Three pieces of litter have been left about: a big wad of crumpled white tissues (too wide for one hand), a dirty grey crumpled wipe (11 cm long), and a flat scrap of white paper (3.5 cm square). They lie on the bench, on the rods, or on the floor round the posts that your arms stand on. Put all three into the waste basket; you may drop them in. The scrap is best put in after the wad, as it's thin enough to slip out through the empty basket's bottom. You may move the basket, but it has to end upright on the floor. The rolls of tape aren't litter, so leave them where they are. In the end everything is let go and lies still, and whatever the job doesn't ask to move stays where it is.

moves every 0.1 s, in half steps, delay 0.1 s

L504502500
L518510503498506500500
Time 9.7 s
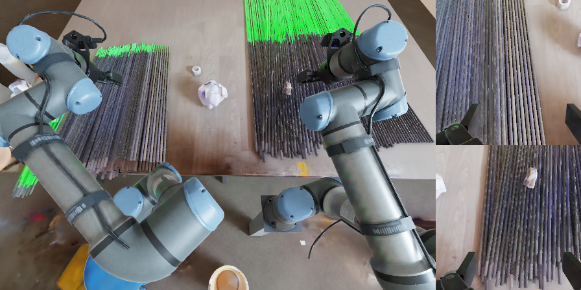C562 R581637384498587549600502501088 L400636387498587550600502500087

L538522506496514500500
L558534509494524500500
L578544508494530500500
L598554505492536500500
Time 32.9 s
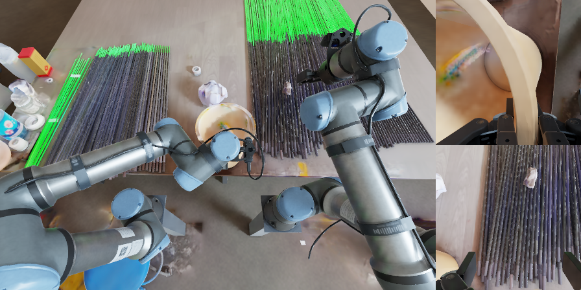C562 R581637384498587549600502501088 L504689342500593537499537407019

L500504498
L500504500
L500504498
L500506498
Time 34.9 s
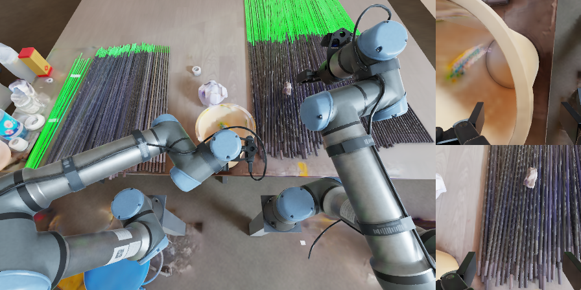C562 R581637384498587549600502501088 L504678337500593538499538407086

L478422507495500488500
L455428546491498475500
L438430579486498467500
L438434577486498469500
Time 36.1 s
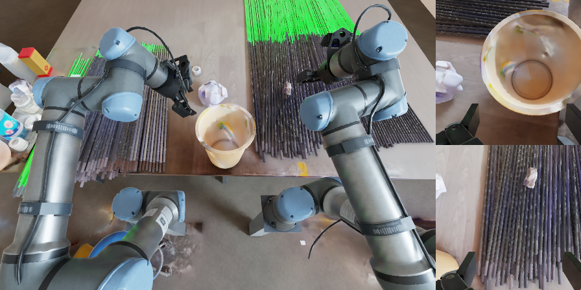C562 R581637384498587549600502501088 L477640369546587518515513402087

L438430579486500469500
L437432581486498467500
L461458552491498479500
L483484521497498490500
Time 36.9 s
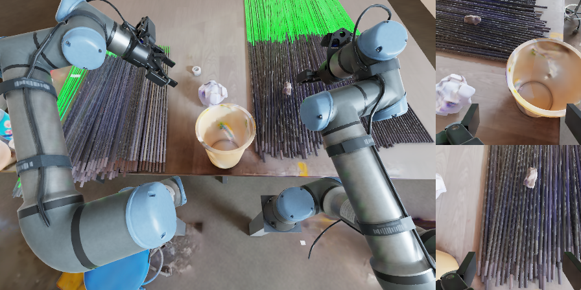C562 R581637384498587549600502501088 L465627385564576511517500402087

L500504508
L494518530
L486538563
L481564595
L477586619
L479610635
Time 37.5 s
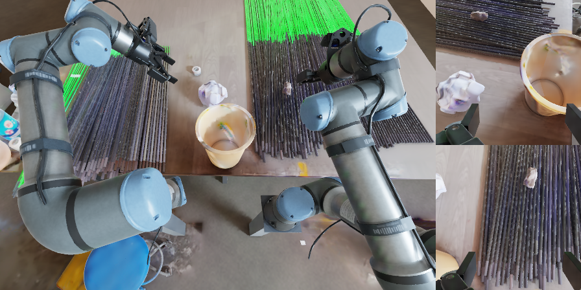C562 R581637384498587549600502501088 L462634397564576511518500402087

L482634645
L488658648
L494676642500502502500
L501692630
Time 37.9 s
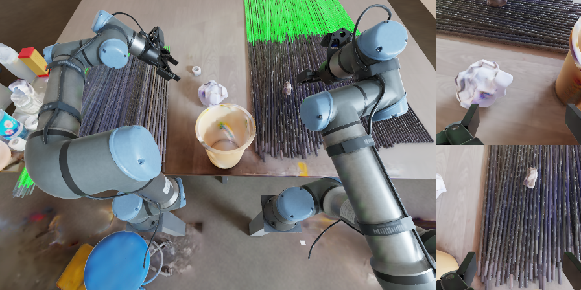C562 R581637384498587549600502501088 L459659424564576511517500402087

L508704615
L513708595
L520704573
L523694553
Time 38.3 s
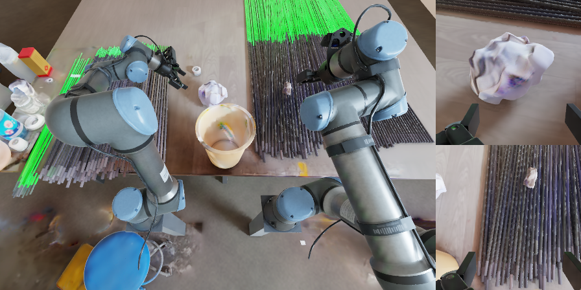C562 R581637384498587549600502501088 L460696444563577511517501401087

L526680535
L525658521
L524632509
L520600503
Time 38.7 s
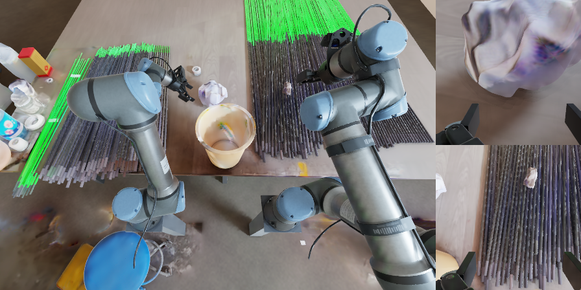C562 R581637384498587549600502501088 L464730451563577511517500401087

L512562501
L506526498
L502508498
hold
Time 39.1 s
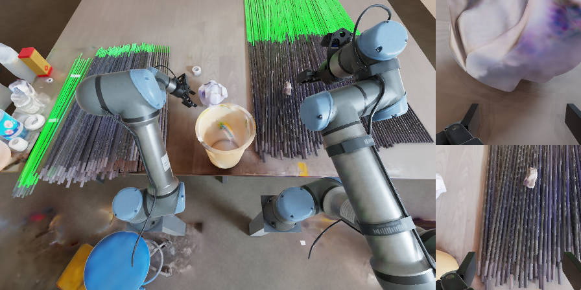C562 R581637384498587549600502501088 L466738451563577511517500401087

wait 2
R498502504
R489504513498494500500
R476510529496486498500
R462516544492476496500
R453522557492470496500
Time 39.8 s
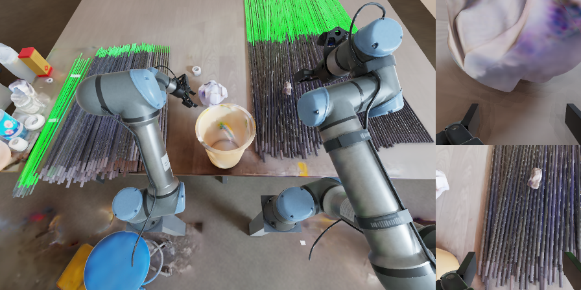C562 R578638388496588547600501506088 L466738451563577511517500401087

R440528571490464497500
R433538582490458497500
R425548592488452497500
R420560600490448497500
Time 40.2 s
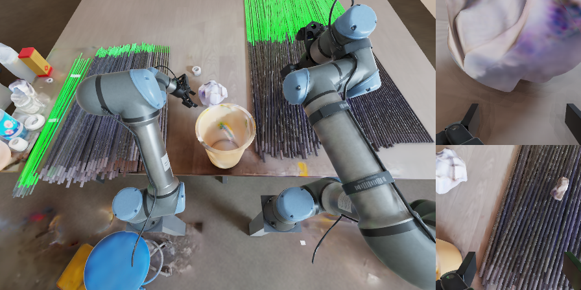C562 R567644401487591540595500530088 L466738451563577511517500401087

R414572603490444499500
R412584607492442502500
R410596609494440506500
R412608609496440508500
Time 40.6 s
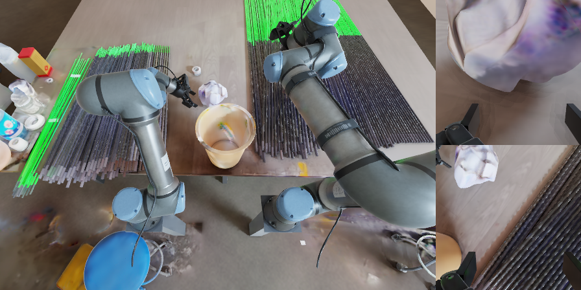C562 R549660422474593526576503565088 L466738451563577511517500401087

R412618603497438510500
R416628598499438512500
R419636592501440514500
R425642584503444516500
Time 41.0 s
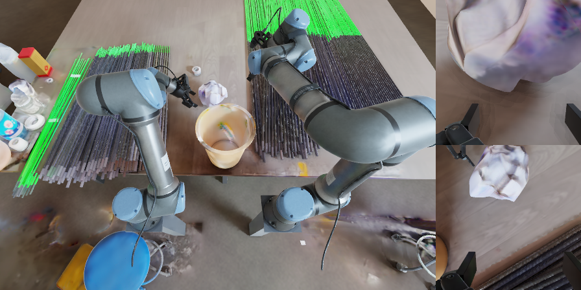C562 R535680439461591513549508587088 L466738451563577511517500401087

R430642574505446516500
R438642563507450518500
R445640553507454518500
R452636543507460520500
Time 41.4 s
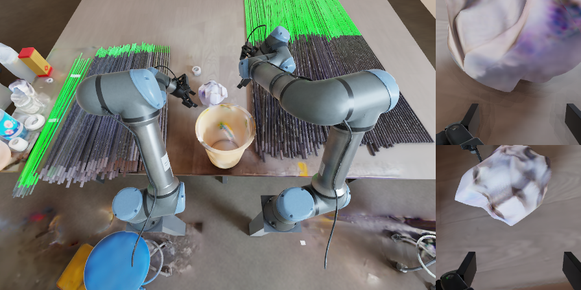C562 R522706452449586501516508598088 L466738451563577511517500401087

R458624534507464518500
R465612524509468517500
R473596519509474515500
R479580513507480512500
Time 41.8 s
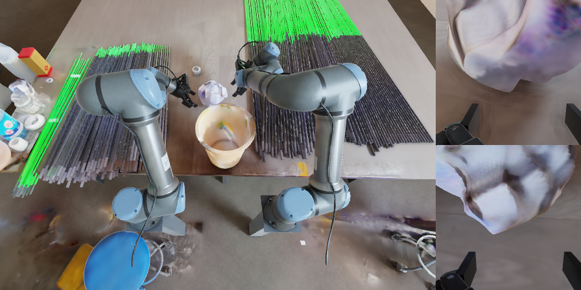C562 R515728457441580492492504600088 L466738451563577511517500401087

R485558509503486510500
R492536504502490506500
R498516502
R500506500
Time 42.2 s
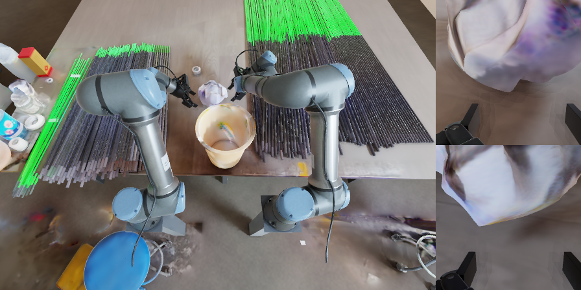C562 R512737459437577489483500599088 L466738451563577511517500401087

hold
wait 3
R488490497 L508490500
R474482493 L516480499
R462474490 L520472499
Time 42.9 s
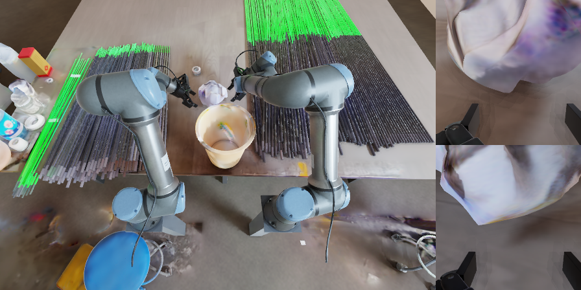C562 R511737459437577489483501599088 L467738451563577511517500401087

R461472488 L518470501
R474480493 L512480503
R488490495 L506488502
L500494502
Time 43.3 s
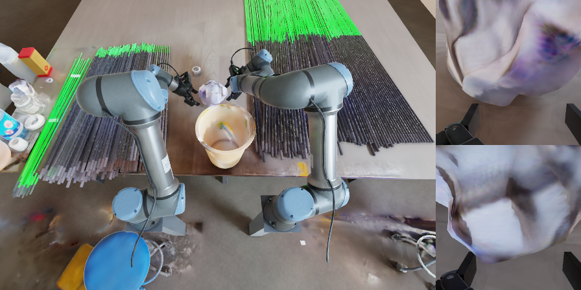C562 R506734457437577489483501599088 L470734450563577510517500401087

L498494502
L498494502
hold
hold
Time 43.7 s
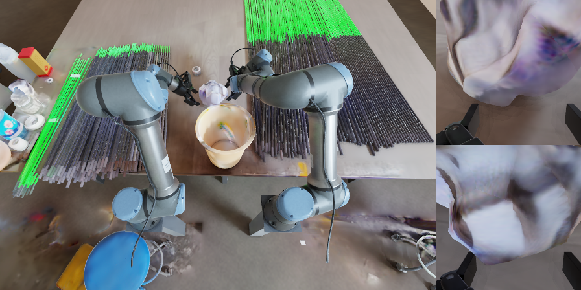C562 R506733457437577489483500599088 L470734450563577511517500401087

hold
R498500500 L502500502
R496500500 L504500502
R494500500 L506500500
R494500500 L506502498
R494500500 L506502500
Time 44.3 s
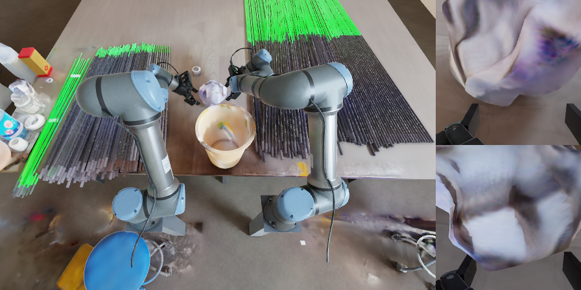C562 R505733457437577489483500599088 L470733451563577511517500401087

R496500500 L508504500
R496502500 L508504500
R496502500 L508504498
R494502500 L506504500
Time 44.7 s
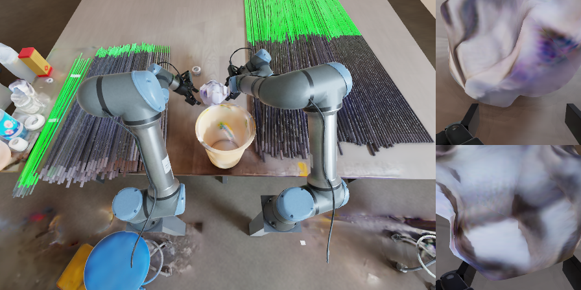C562 R504733457437577489483500599088 L471733451563577511517500401087

R494502498 L508504500
R494502498 L508504500
R494502498 L508504498
R494502500 L506504500
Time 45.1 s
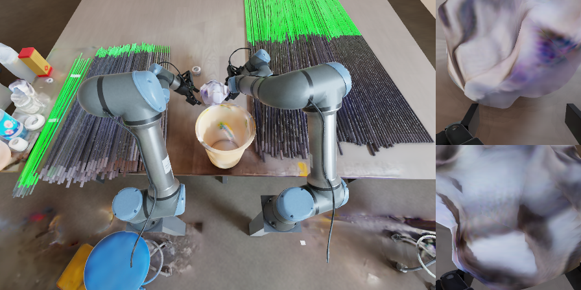C562 R503733457437577489483500599088 L472733451563577511517500401087

R494502500 L506504500
R496502500 L508504500
R494502498 L508504498
R494502498 L510504501
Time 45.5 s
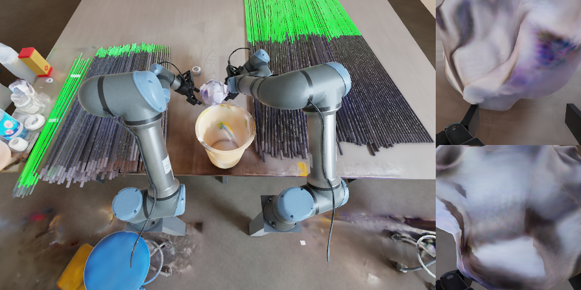C562 R502733457437577489483500599088 L473733451563577511517500401087

R492502498 L508504500
R492502498 L510504501
R500500500 L500500500
R500500500
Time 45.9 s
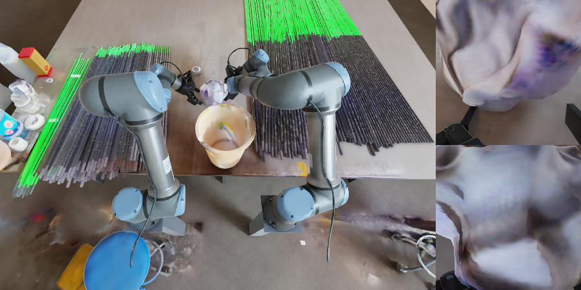C562 R501733457437577489483500599088 L474733452563577511517500401087

hold
hold
R498496500 L504496500
R496494500 L506494500
R494482500 L506482500
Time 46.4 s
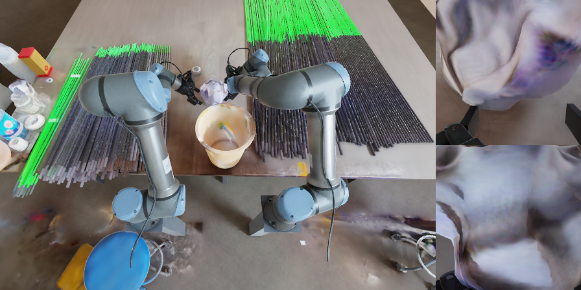C562 R501733456437577489483500599088 L474733452563577511517500401087

R494470500 L506472500
R496474500 L504476500
R496488498 L504488500
R496500498 L504498500
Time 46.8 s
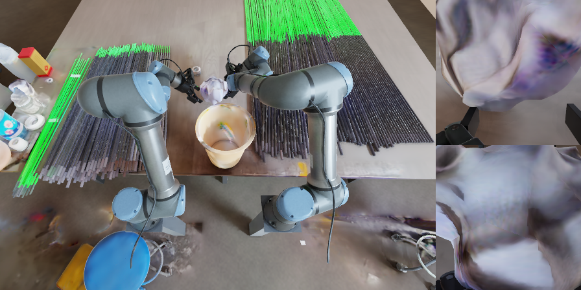C562 R501729457437577489483500599088 L474729452563577511517500401087

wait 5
R498490498 L504488498
R498478498 L504476498
R498452498 L504450500
R498434500 L502432500
R501414474 L507412474
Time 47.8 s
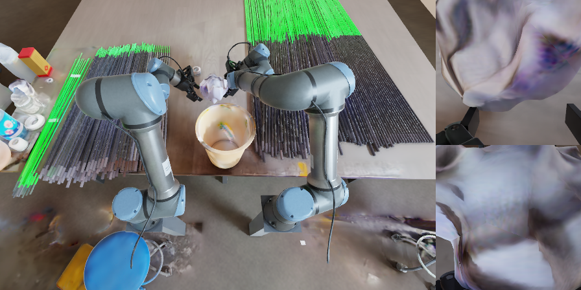C562 R501722456437577489483500599088 L474722452563577511517500401087

R507406448 L513406449
R512400429 L518402431
R512402431 L518404431
R512404429 L518404429
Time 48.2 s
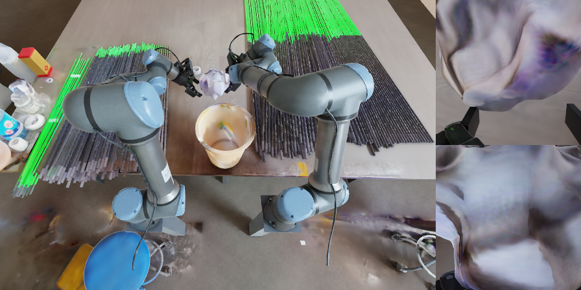C562 R503704446437577489483500599088 L476704442563577511517500401087

R512404429 L518404427
R514408425 L520406423
R514410423 L520410421
R515414417 L521414417
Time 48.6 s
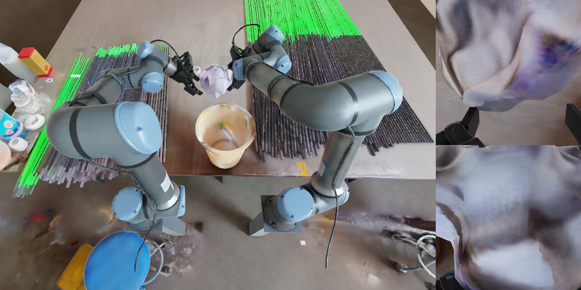C562 R506689435437577489483500599088 L479689430563577511517500401087

R515416415 L519416415
R517420411 L521420411
R517424409 L521424409
R517428405 L523430405
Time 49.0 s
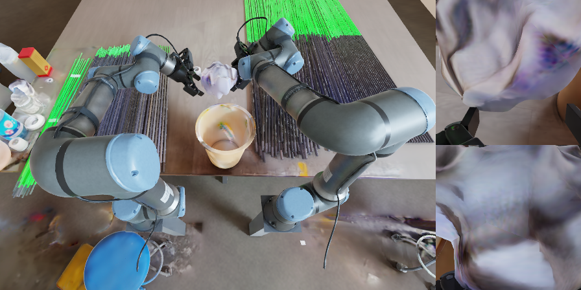C562 R509673419437577489483500599088 L482673415563577511517500401087

R517430405 L521432405
R519434403 L521434401
R519434401 L521436401
R520436399 L522438399
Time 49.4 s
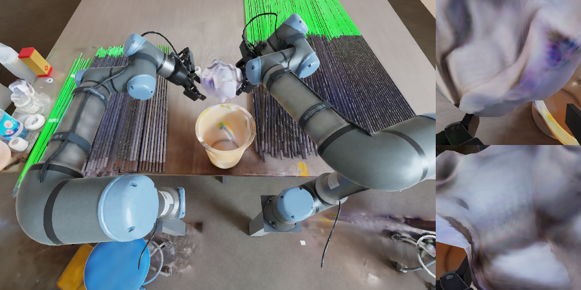C562 R512660402437577489483500599088 L486660397563577511517501401087

R519436401 L524438399
R521438401 L522438399
R521436401 L521438401
R519444411 L519444413
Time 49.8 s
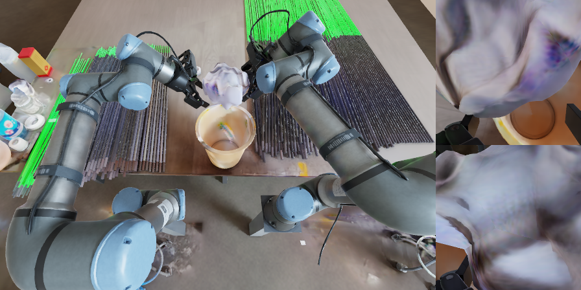C562 R516648384437577489483500599088 L490648379563577511517500401087

R514452425 L516450425
R511468447 L513466445
R508474458 L508474458
R505488480 L505488480
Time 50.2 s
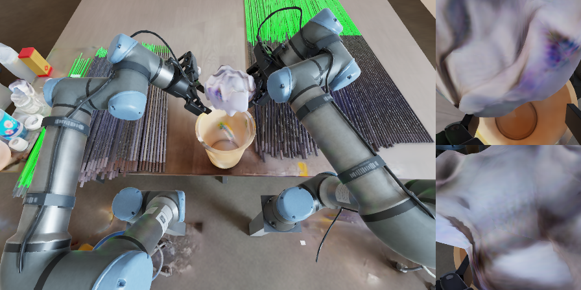C562 R519639370437577489483500599088 L493639365563577511517500401087

R500494492 L502494492
hold
hold
hold
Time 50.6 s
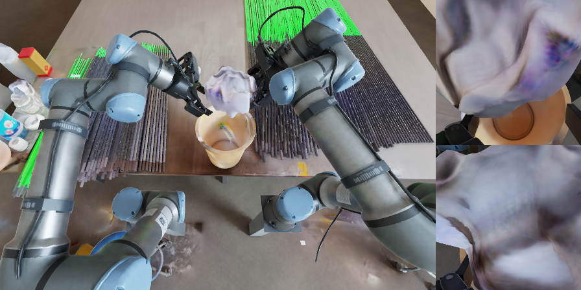C562 R519638369437577489483500599088 L493638364563577511517500401087

hold
R490494497 L490494497
R482484493 L482486493
R508470496 L459468490
R544458504 L445458489
R583444515 L417442485
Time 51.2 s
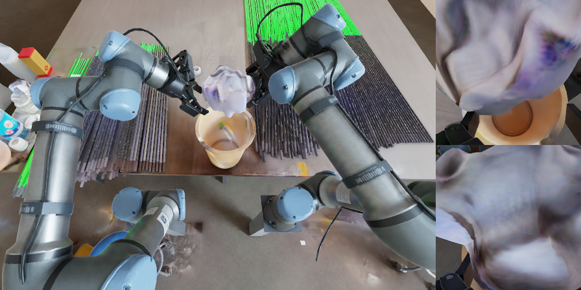C562 R519635368437577489483500599088 L488635363563577511517500401087

R597434517 L405434483
R575448514 L423446488
R544470506 L452468493
R520486503 L472484494
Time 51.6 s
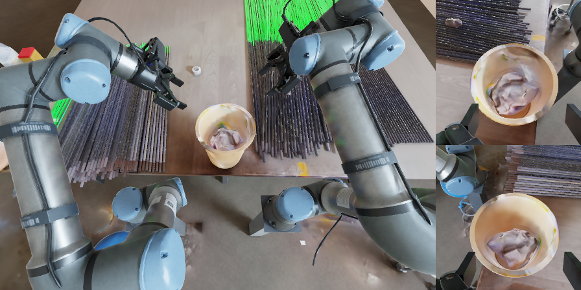C562 R533625371437577489483500599088 L474625360563577511517500401087

R520486503 L472482494
R520486505 L472482494
R520488503 L474482497
R520488503 L474484497
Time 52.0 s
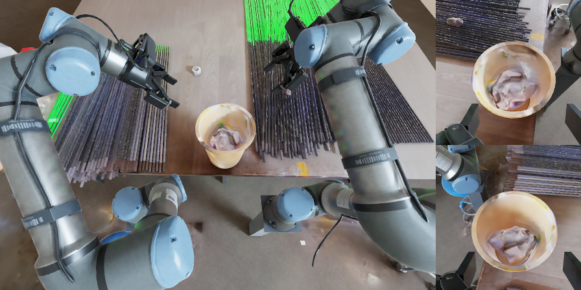C562 R537622371437577489483500599088 L469621359563577511517500401087

R518488503 L478486497
R516490503 L480488497
R512492503 L482490497
R510494503 L482490497
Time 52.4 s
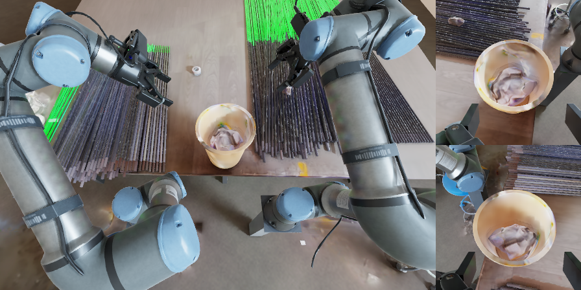C562 R540620372437577489483500599088 L465619359563577511517500401087

R508494502 L484492497
R506496500 L486492499
R506496500 L488492499
R506496500 L488492499
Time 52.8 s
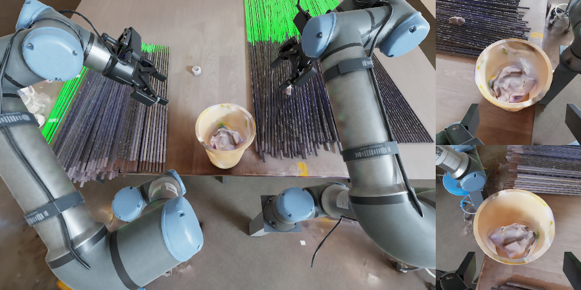C562 R541620372437577489483500599088 L462617359563577511517500401087

R506496502 L490494497
R506496502 L490496497
R504498502 L492496498
R504498500 L492496500
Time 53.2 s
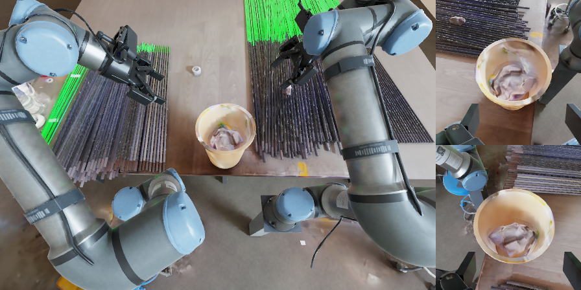C562 R542619372437577489483500599088 L461616358563577511517500401087

R504498500 L494496500
R504498500 L494496500
R504498500 L494498498
L494498498
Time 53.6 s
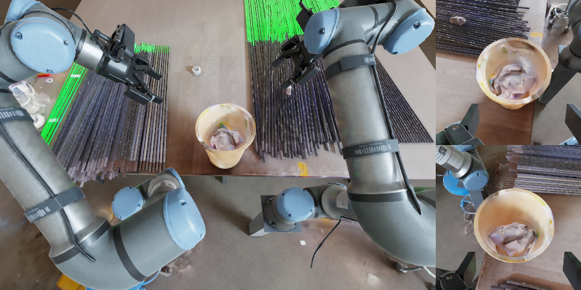C562 R543619372437577489483500599088 L460615358563577511517500401087

R504498500 L494498500
R504498500 L494496500
R504498500 L494498500
R504498500 L494498498
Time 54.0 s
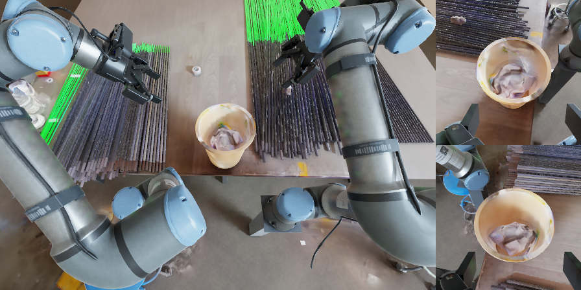C562 R543618372437577489483500599088 L459614358563577511517500401087

L496498498
R504498502 L496496500
L496498500
R504498502 L494498500
